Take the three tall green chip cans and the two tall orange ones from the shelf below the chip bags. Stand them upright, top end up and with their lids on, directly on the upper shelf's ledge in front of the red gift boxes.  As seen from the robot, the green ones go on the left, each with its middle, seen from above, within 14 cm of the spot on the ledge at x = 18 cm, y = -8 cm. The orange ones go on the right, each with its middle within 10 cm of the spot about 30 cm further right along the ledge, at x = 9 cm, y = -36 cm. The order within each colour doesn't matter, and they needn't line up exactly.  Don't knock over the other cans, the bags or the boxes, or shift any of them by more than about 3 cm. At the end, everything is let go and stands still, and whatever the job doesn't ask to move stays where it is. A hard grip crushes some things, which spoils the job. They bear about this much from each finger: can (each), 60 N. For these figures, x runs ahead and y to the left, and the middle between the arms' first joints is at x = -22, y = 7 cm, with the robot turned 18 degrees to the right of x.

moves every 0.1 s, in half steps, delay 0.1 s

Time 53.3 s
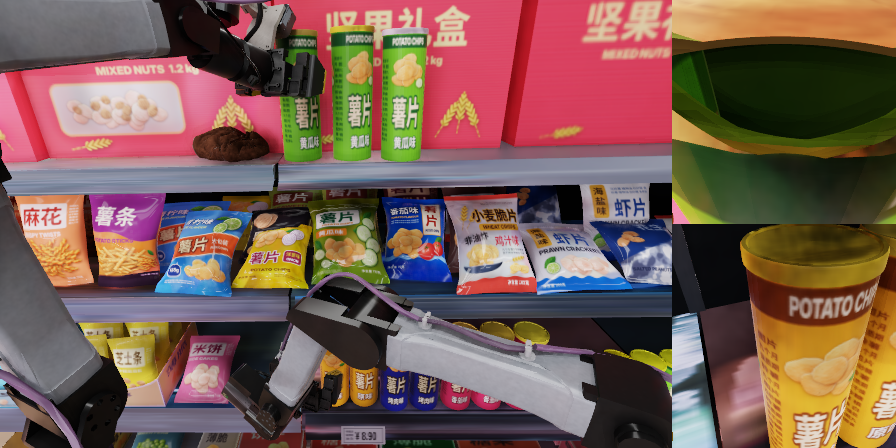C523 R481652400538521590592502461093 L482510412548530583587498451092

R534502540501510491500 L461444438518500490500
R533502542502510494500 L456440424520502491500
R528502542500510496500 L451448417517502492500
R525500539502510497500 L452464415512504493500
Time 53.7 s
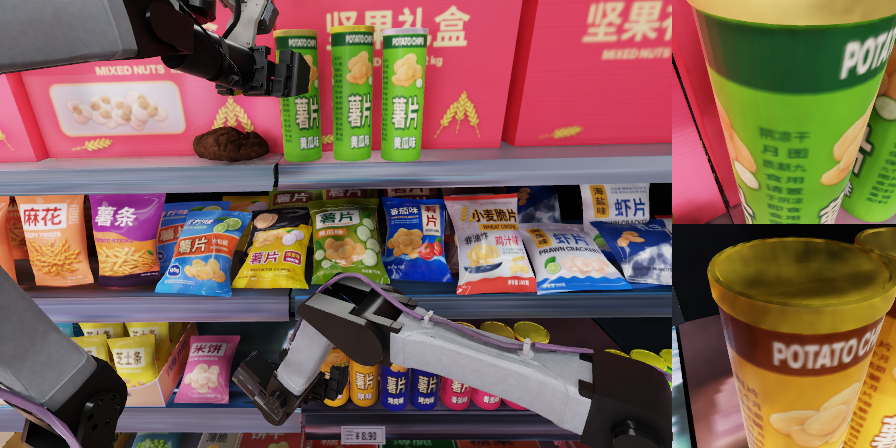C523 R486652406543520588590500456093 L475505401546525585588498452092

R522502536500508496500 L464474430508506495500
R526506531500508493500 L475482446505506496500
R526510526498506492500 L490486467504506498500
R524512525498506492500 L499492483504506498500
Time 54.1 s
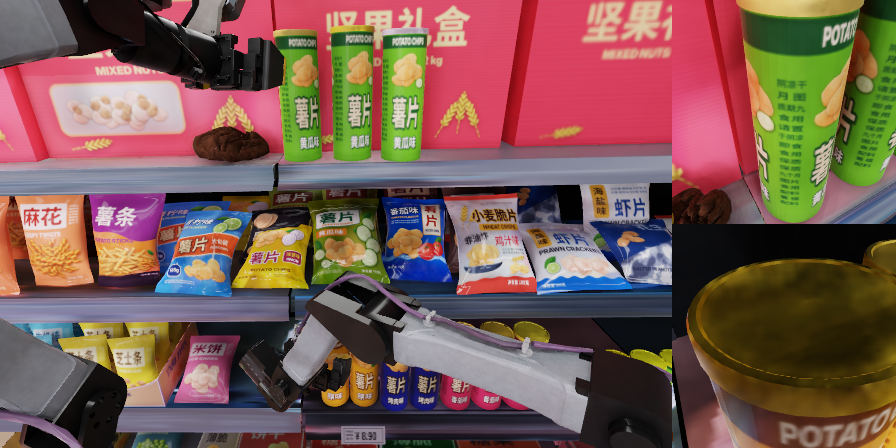C523 R487652412546520587588502453093 L469503392546523586588498453092

R521508516498504492500 L503488492504506498500
R512504510497502493500 L503484492507506497500
R510502504497502493500 L503480492508506495500
R508502503499500494500 L502478494508506495500
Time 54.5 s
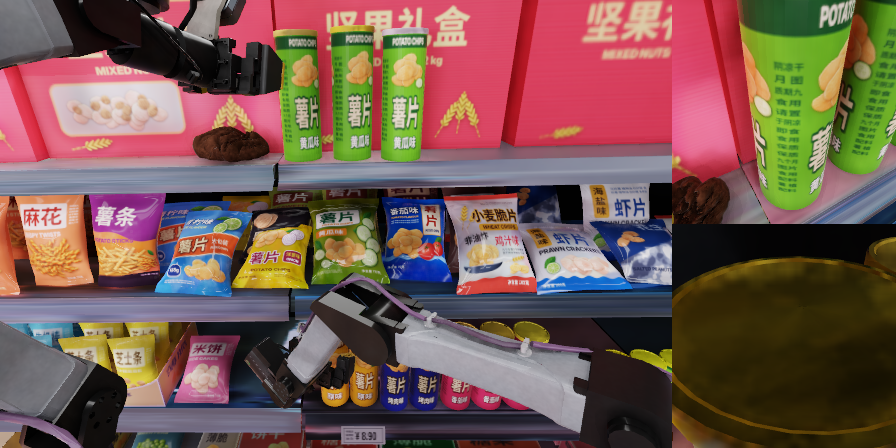C523 R489653414547520586588501452093 L469505392547525585588498452092

R508502503 L502478494508504495500
R508504503 L503480495509502496500
R509504501 L502482497507502497500
R510504499 L503484499507500497500
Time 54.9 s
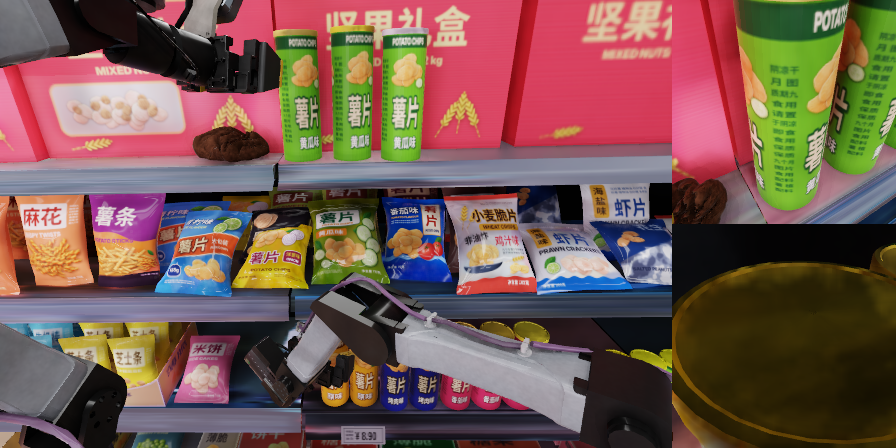C523 R489653414547520586588499452093 L469503391548523584587498451092

R508506498 L502488504
R507506497 L501490503
R504504498 L501494503
R504504498
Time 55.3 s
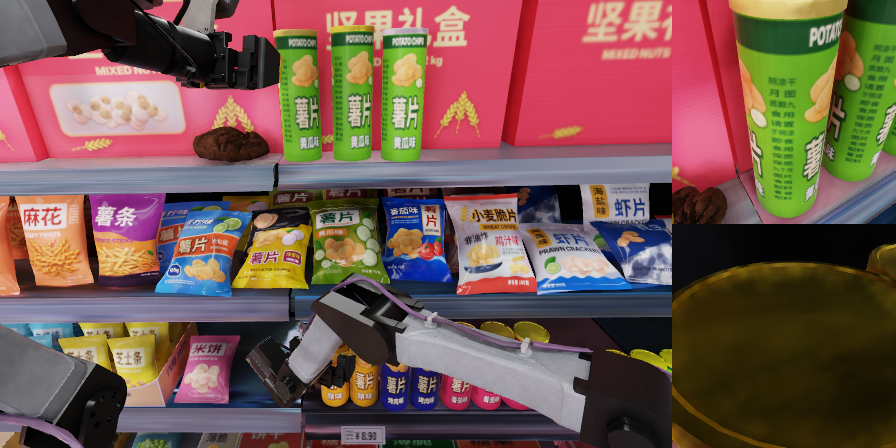C523 R490653414548519586588499452093 L469502391549521585587498450092

R504502498
hold
hold
hold
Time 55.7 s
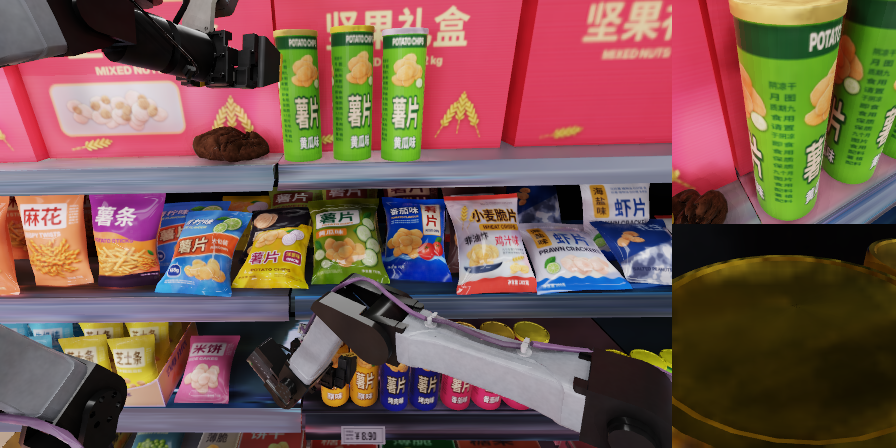C523 R490653414548519586588498452093 L469502391549521585587498450092

hold
R499498502500502500494
R499498502500500500494
R499498502500500500488
R496498502500500500488
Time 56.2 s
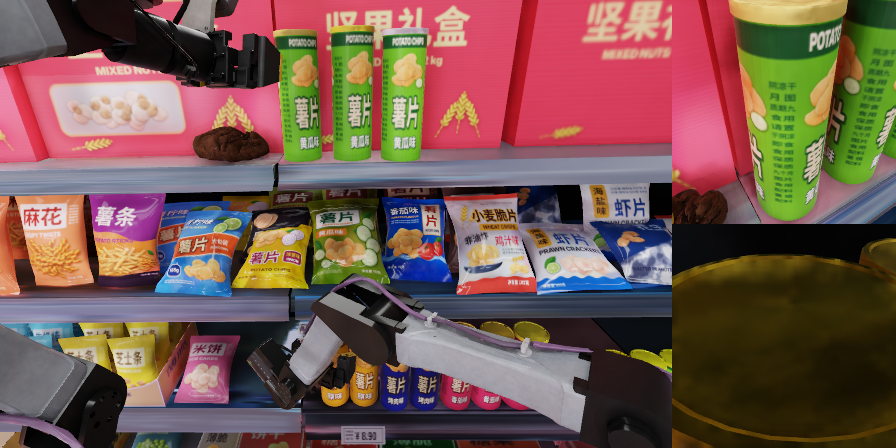C523 R490654414548519586587498452084 L469502391549521585587498450092

R497498501500500500488
R496498502500500500488
R496498502501500503488
R496498502501500503488
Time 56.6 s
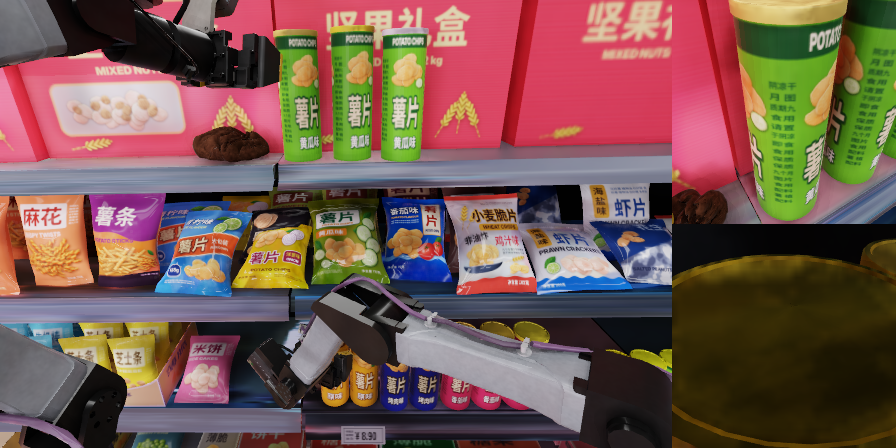C523 R490654414548519586587498452069 L469502391549521585587498450092

R496498502502500501488
R497498501502500501494
R497498501502500501494
R493488500502500501494
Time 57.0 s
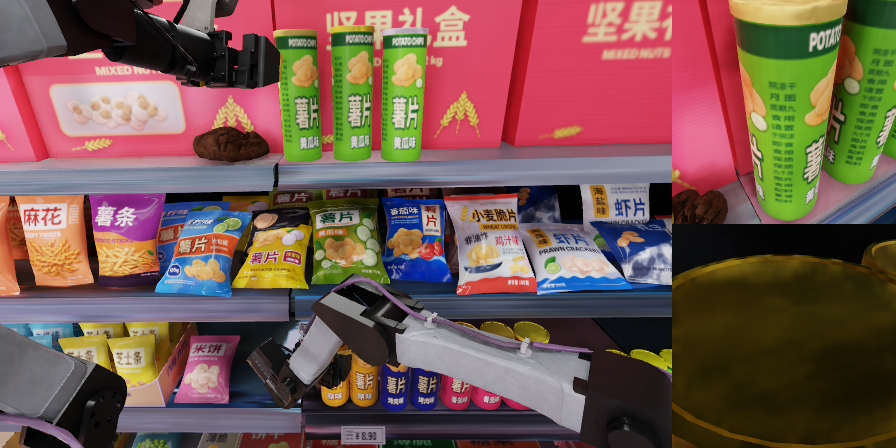C523 R490654414548519586587498451069 L469502391549521585587498450092

R487478499503500499504
R479474484504498498500
R473468468506494499500
R470468443504490500500
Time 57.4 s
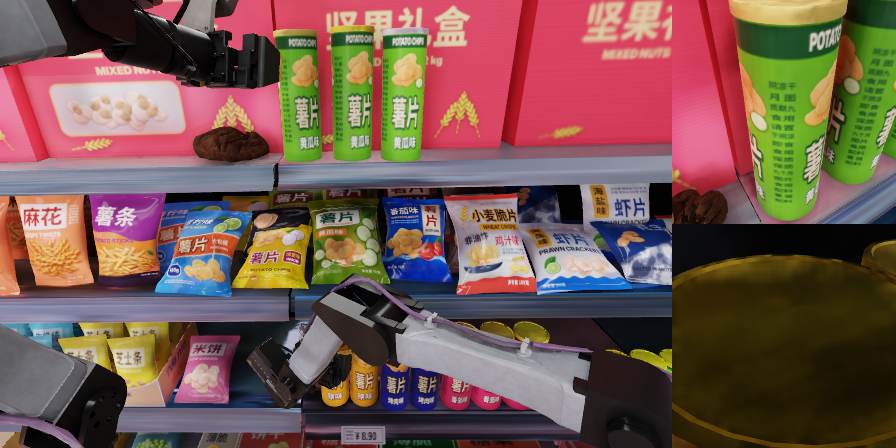C523 R490654413548518586587498451069 L469502391549521585587498450092

R460468418502484501500
R448466398500476504500
R441464391498472506500
R446460406499472509500
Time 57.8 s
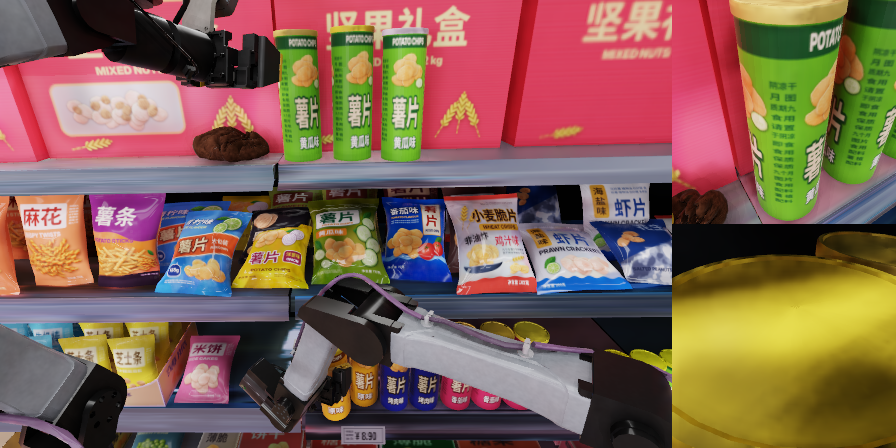C523 R489653398542516589591492459069 L469502391549521585587498450092

R449456427500474514500
R458446447501476517500
R458434459503474518500
R456416465505472522500
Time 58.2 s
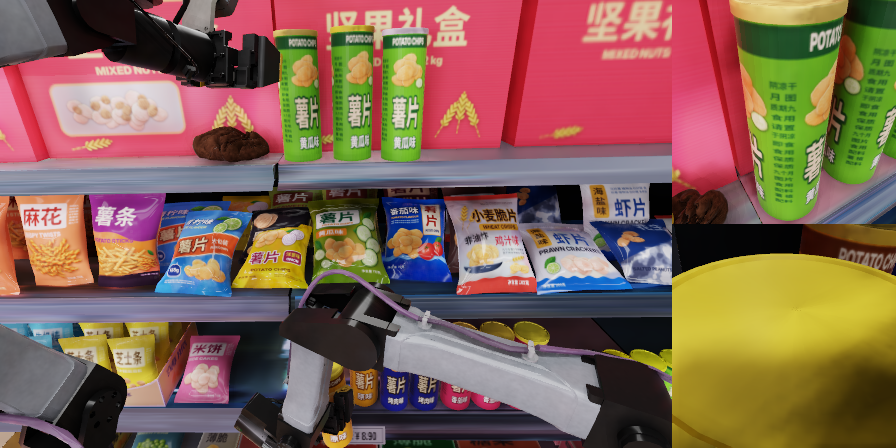C523 R490654386532519593595488470069 L469502391549521585587498450092

R452404464507468523500
R459388467507468523500
R466374471508470524500
R485348483508476524500
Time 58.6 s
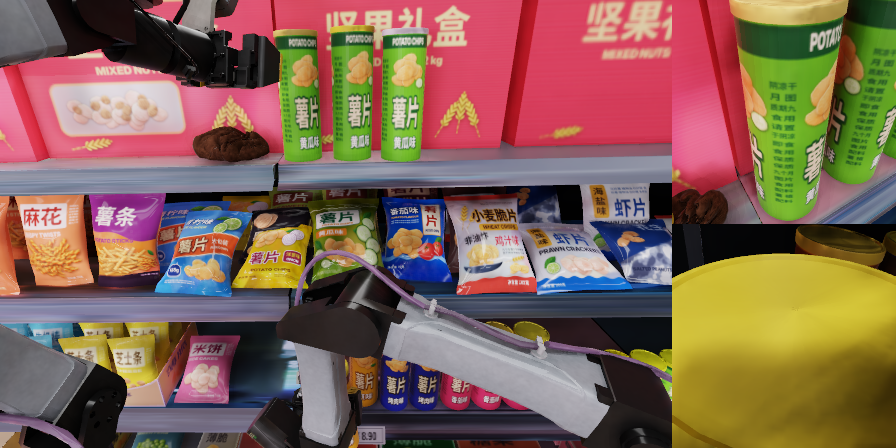C523 R493646379520521596598487483069 L469502391549521585587498450092

R498326492510480525500
R515308498510484525500
R526300504511488524500
R538302508509490523500
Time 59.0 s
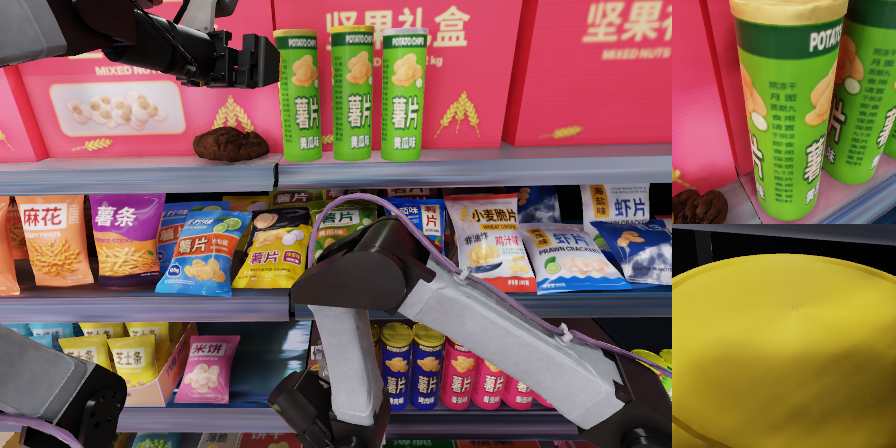C523 R500624376513520597599489489069 L469502391549521585587498450092

R550308511509490520500
R557314508506490516500
R557320503508488514500
R558324502507486512500
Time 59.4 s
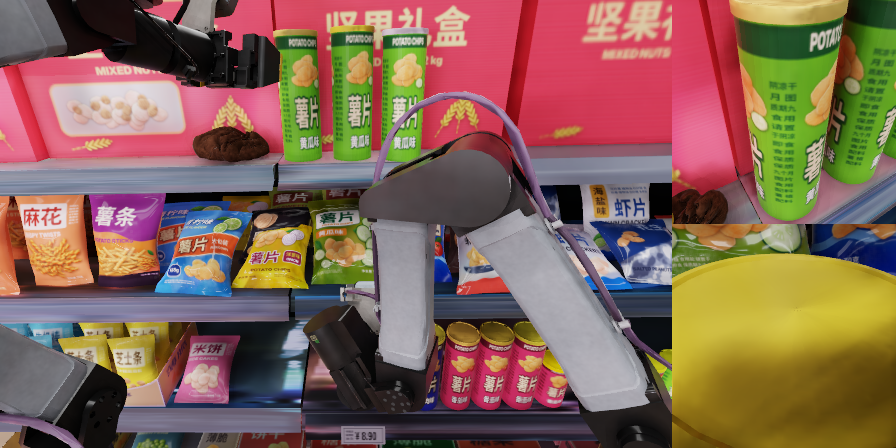C523 R511596378513518598599496488069 L469502391549521585587498450092

R563334498503486507500
R567344495500486500500
R568354494499484497500
R567368491495484492500
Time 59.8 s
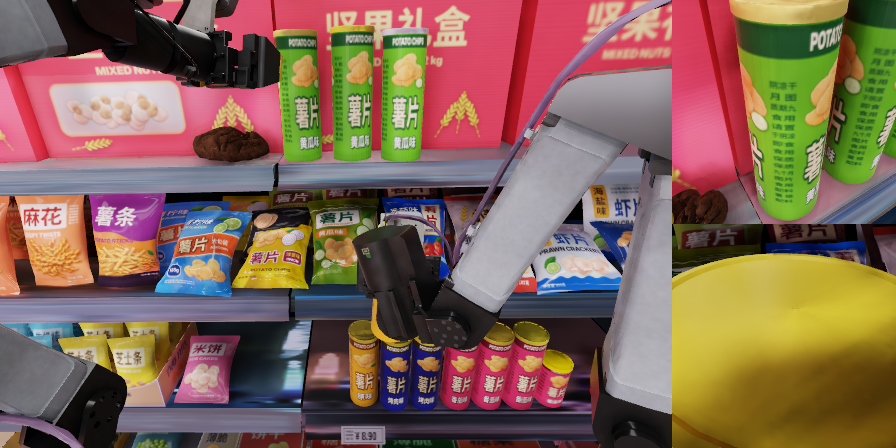C523 R523567379512513598599504488069 L469502391549521585587498450092

R567382488494482487500
R564382489492482486500
R559366493495480490500
R556350493499478494500
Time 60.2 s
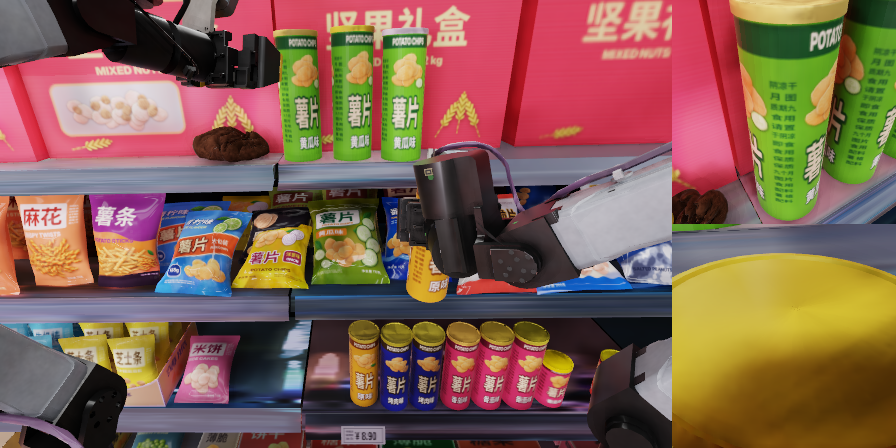C523 R538547379513515598599500487069 L469502391549521585587498450092

R558348492499478497500
R556350490499476497500
R554348489499474497500
R552344486501472498500
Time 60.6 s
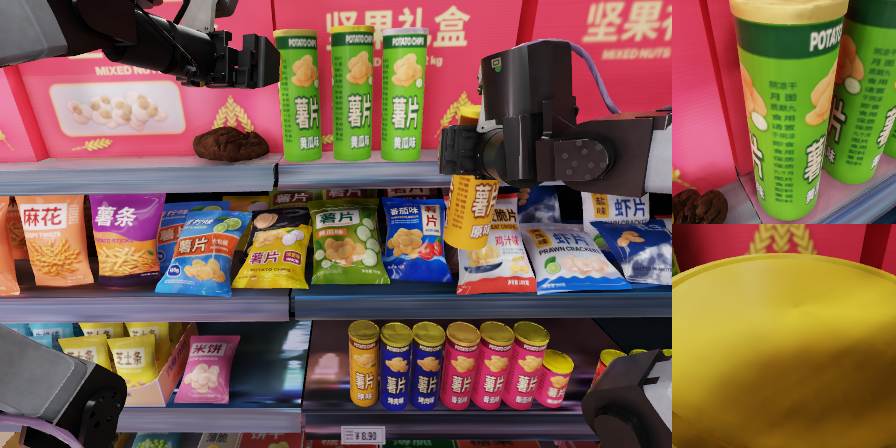C523 R552524380515517597599499485069 L469502391549521585587498450092

R550340482506470499500
R547338485509470501500
R542342494509468501500
R537356516510466499500
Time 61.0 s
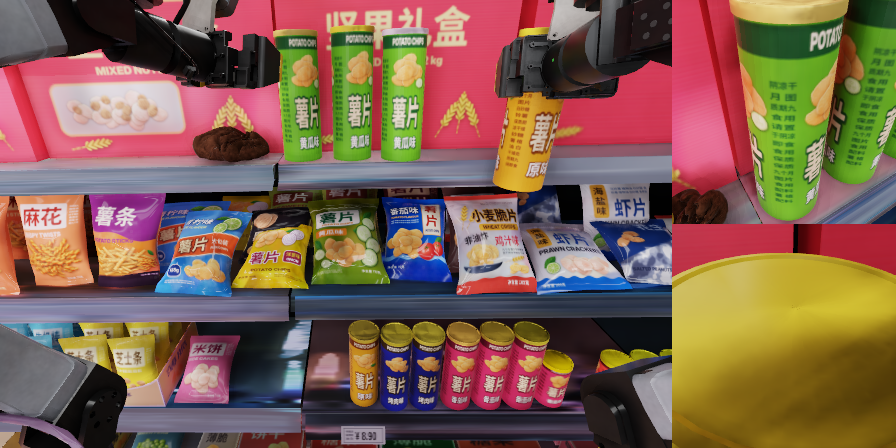C523 R570500380518517597598500482069 L469502391549521585587498450092

R530376538510462499500
R522408566511460498500
R516424583515460498500
R502440589519462496500
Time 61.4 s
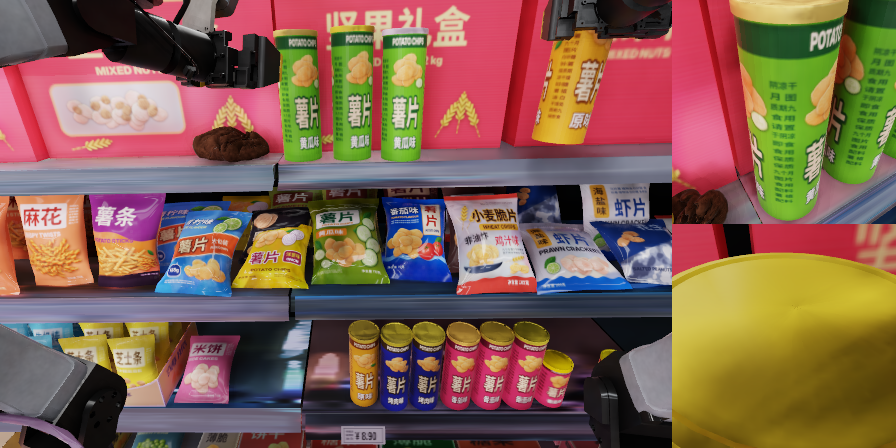C523 R584492393515525596599502484069 L469502391549521585587498450092

R497436583526466493500
R490430572534472491500
R491422566540476490500
R487428546542478489500
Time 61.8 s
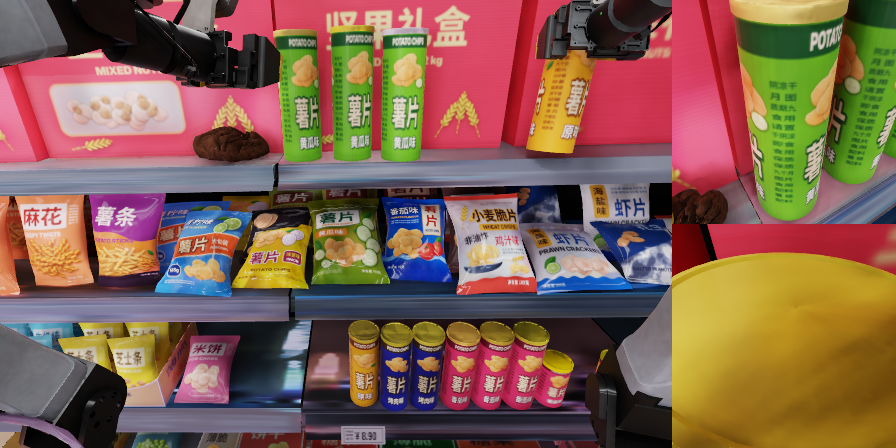C523 R589499408508533594599505489069 L469502391549521585587498450092

R487436532544480487500
R483450513539482487500
R478468505534482488500
R475478494524484489500
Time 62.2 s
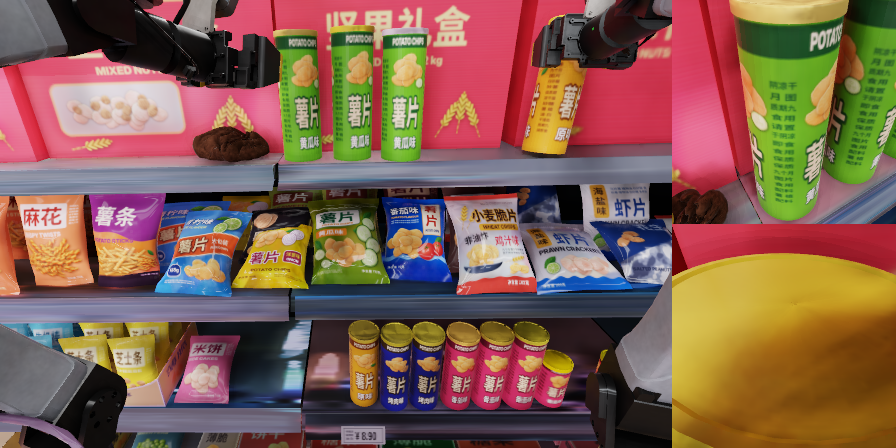C523 R591500413507525597600505492069 L469502391549521585587498450092

R475492487515486491500
R476502485507486493500
R478510486504486493500
R479510489502486494500
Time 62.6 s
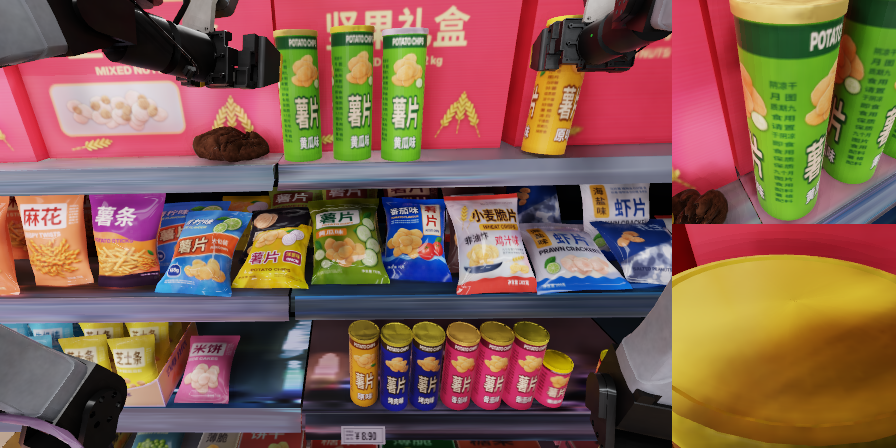C523 R590500413506521597600503493069 L469502391549521585587498450092

R479510489502488494500
R480510490500488496500
R480508490500488496500
R480508490500488496500
R480510490500488496500
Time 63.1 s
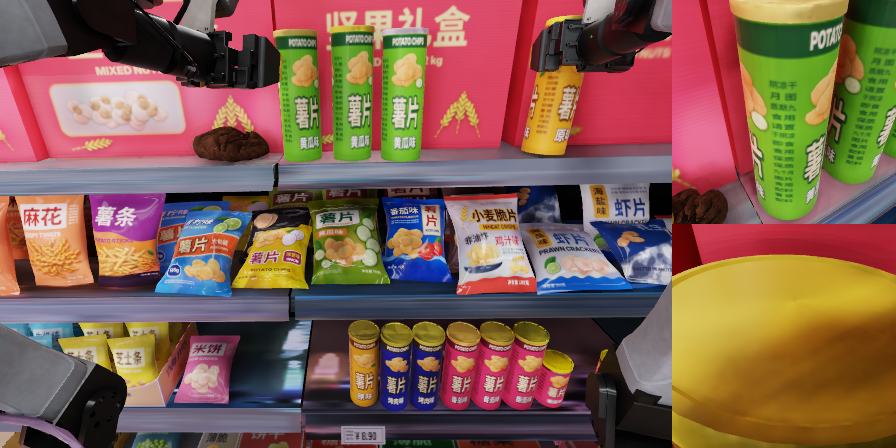C523 R590500413506521598600502494069 L469502391549521585587498450092

R483508489501490498500
R487508491500492500500
R489506495498494503500
R492506497498496503500
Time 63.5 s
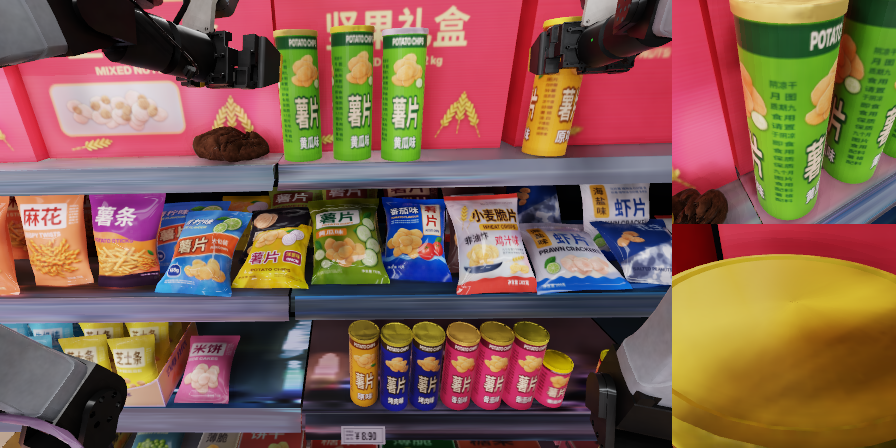C523 R589501412503519598600499497069 L469502391549521585587498450092

R492506497497496505500
R493506500497496505500
R493506500
R493506500
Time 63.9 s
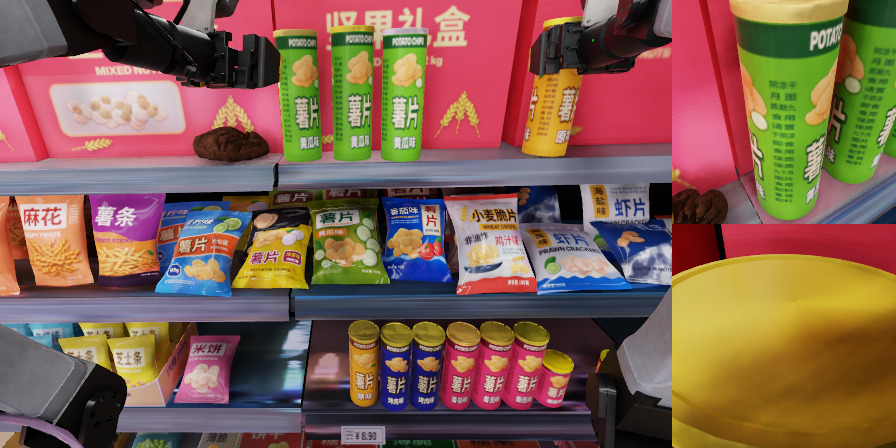C523 R589501411503519598600499497069 L469502391549521585587498450092

R493506500
R494506498
R496504500
R498504499
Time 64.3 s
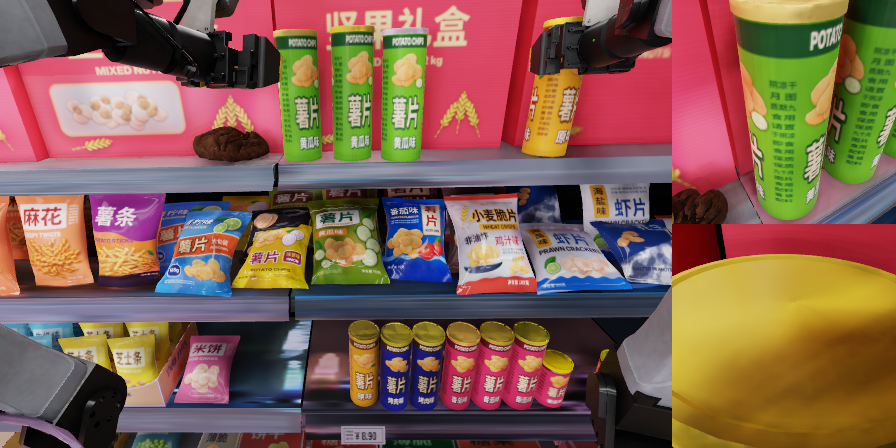C523 R589501411502519598600499498069 L469502391549521585587498450092

R498504499
R498504499
R497504501
R497504501
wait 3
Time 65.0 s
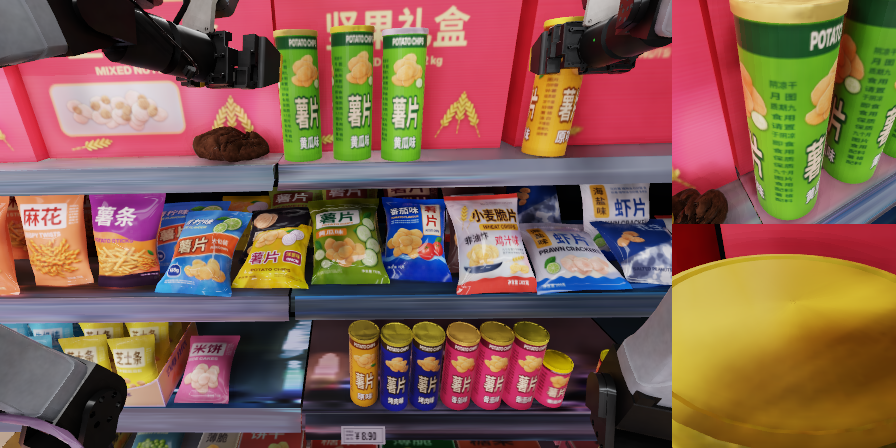C523 R589501411502519598600500498069 L469502391549521585587498451092

R497502501497500501526
R498502499497500501526
R505484503506502494516
R511460509517504487500
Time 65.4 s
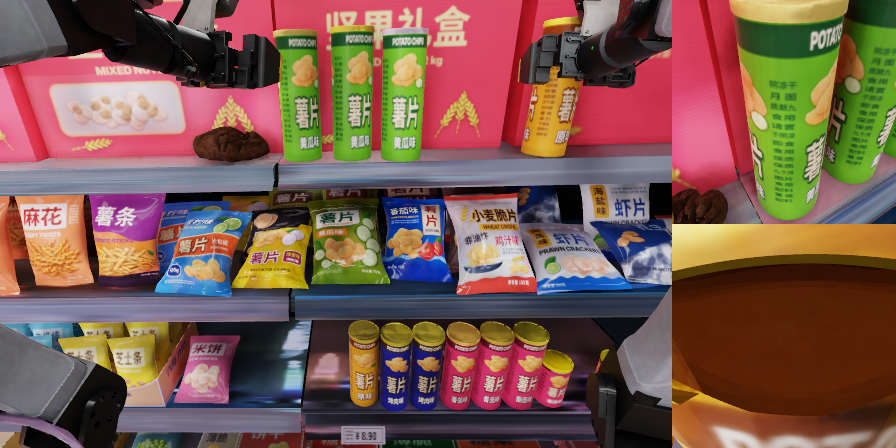C523 R587507410499529596600507499093 L469502391549521585587498451092

R511452498521504485500
R511452483521504485500
R511452460521504485500
R510448435521504485500
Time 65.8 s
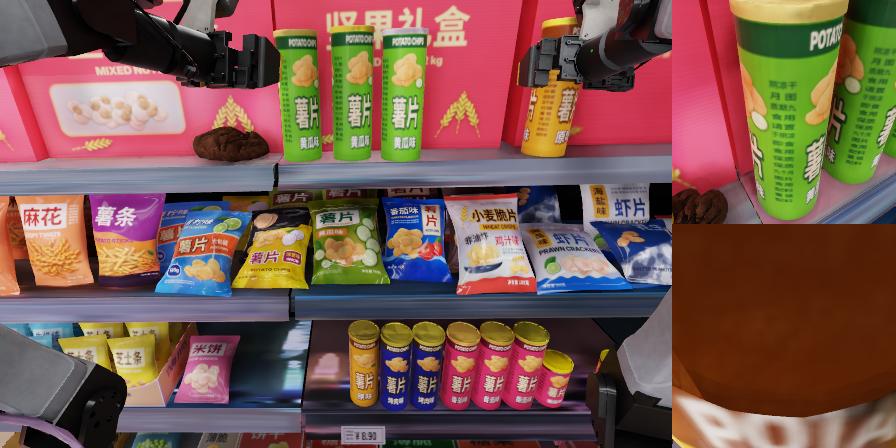C523 R586509408498530595600508500093 L469502391549521585587498451092

R511446405521504485500
R514446385521506482500
R504468379516506482500
R491490383513504480500
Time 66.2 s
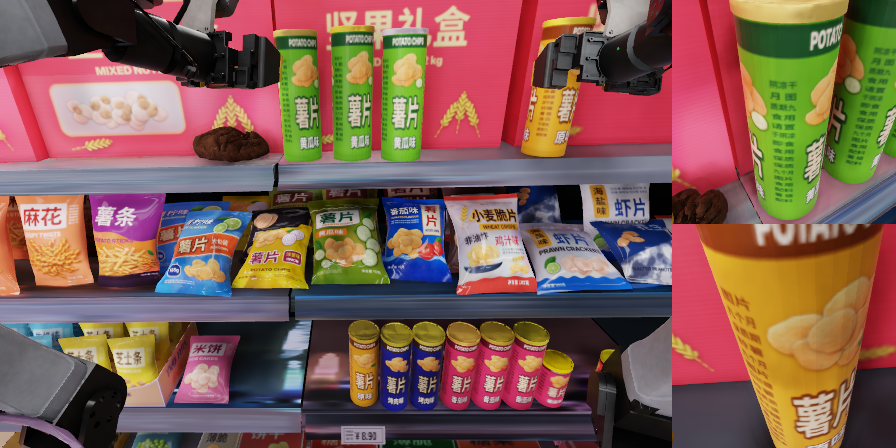C523 R586507391499529596600510498093 L469502391549521585587498451092

R471526408510502480500
R459550431508504479500
R445570463510508480500
R442574487513514480500
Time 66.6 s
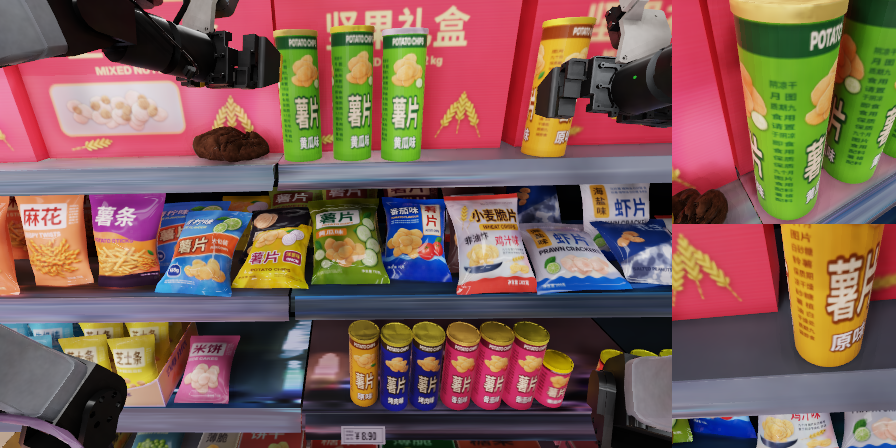C523 R575521376493535593599510503093 L469502391549521585587498451092

R452570505520522480500
R466554516529532481500
R472542522536538485500
R469534526540542490500
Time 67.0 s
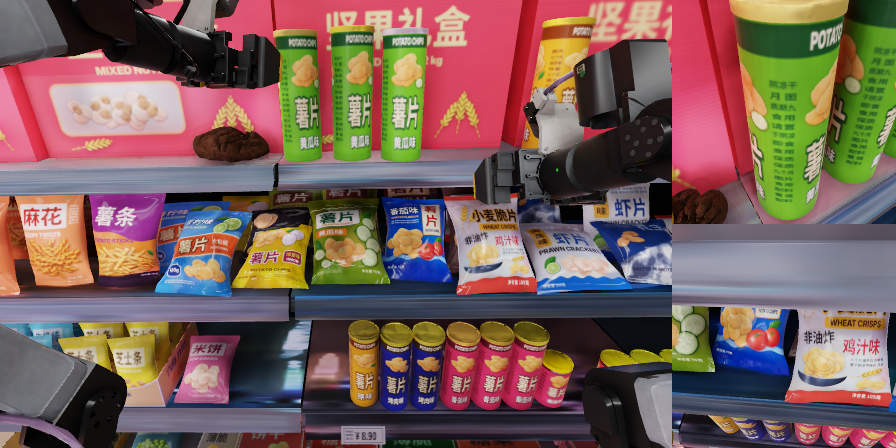C523 R557548373491546588600502510093 L469502391549521585587498451092

R467532529543544496500
R462532533544544502500
R458538537543544506500
R450538534543542511500
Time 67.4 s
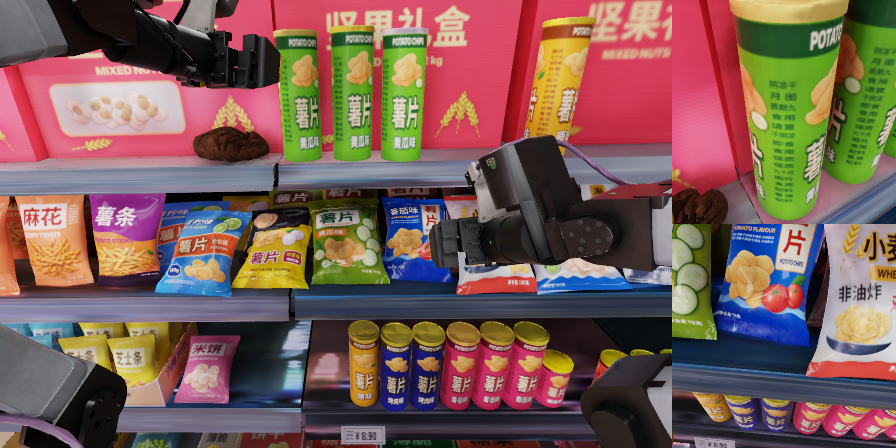C523 R545569372499546589599491505093 L469502391549521585587498451092

R441534533546540517500
R433530535546538525500
R425534535546536529500
R419536534544534531500
